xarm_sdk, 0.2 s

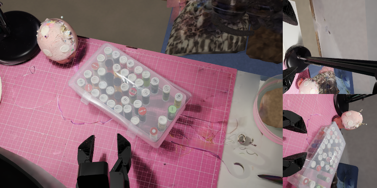R 250 -64 66, 84 23 -49, 27 -96 1, 47. L 376 337 235, 78 -22 -59, -27 -96 0, 92. Camera 40 -198 865, 37 10 -92, 22 -98 -1
right.set_servo_cartesian([250.3, -63.6, 65.8, 178.4, -60.8, 16.8])
right.set_gripper_position(429)
left.set_servo_cartesian([375.7, 337.0, 234.7, 179.9, -53.8, -15.4])
left.set_gripper_position(850)

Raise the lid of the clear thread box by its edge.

right.set_servo_cartesian([258.3, -61.1, 54.7, 177.2, -65.4, 13.2])
right.set_gripper_position(13)
